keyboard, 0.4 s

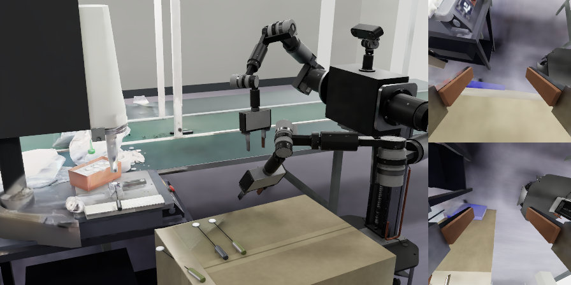R 187 716 1910, 4 100 -8, 86 0 51, 74. L 130 742 1488, -30 79 54, 87 -1 50, 74. Base. Camera 865, 0 34 94, 100 0 0

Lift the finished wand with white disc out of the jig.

B 14 0 -0.2
